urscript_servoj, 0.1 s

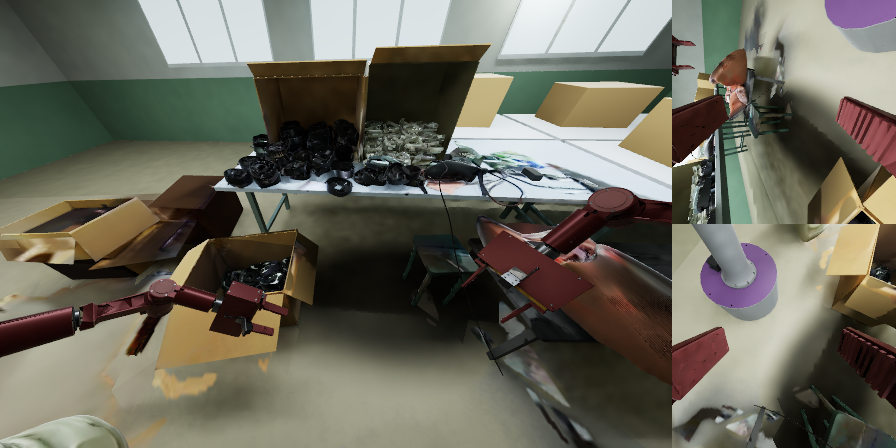R joints 60 41 -39 -83 143 72 -104, 546 -360 844, -24 50 -83, 89 46 2, 92. L joints -19 33 14 -95 34 -42 -7, 539 192 722, -5 -84 -54, -25 54 -81, 92. Base. Camera 320 0 1306, 74 2 -67, 1 -100 -2
servoj([1.0450, 0.7115, -0.6831, -1.4457, 2.4872, 1.2553, -1.8185]) # right
rq_move(0) # right
servoj([-0.3310, 0.5824, 0.2411, -1.6648, 0.5873, -0.7278, -0.1193]) # left
rq_move(0) # left
set_base([0.000, 0.000, 0.0000])

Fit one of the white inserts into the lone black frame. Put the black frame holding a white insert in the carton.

servoj([-0.3910, 0.6928, 0.2420, -1.5939, 0.7163, -0.8440, 0.0254]) # left
set_base([0.000, 0.000, -0.0005])
